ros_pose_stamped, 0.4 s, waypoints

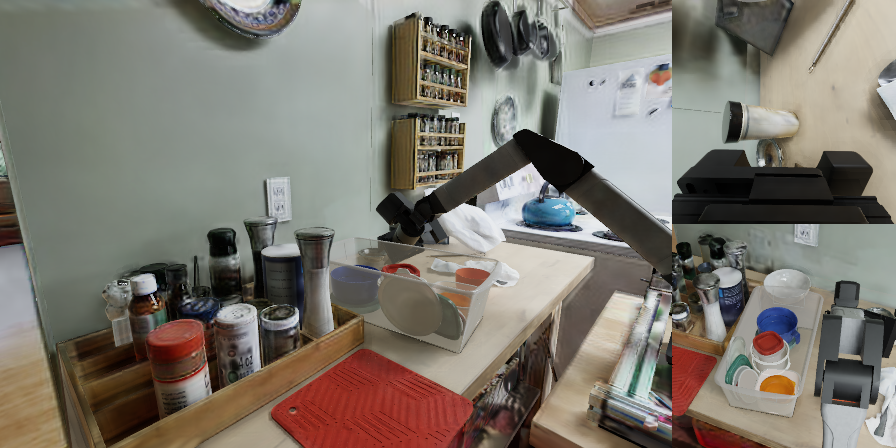R 611 80 26, 65 -52 -56, -64 3 -77, 36. Camera 23 757 312, 74 -64 -21, -65 -76 -2
pose: {position: {x: 0.6113, y: 0.0801, z: 0.0263}, orientation: {x: -0.528, y: 0.709, z: -0.453, w: 0.118}}
gripper: {position: 0.0357}

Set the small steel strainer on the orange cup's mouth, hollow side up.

pose: {position: {x: 0.6120, y: 0.0816, z: 0.0264}, orientation: {x: -0.529, y: 0.708, z: -0.451, w: 0.123}}
gripper: {position: 0.0355}
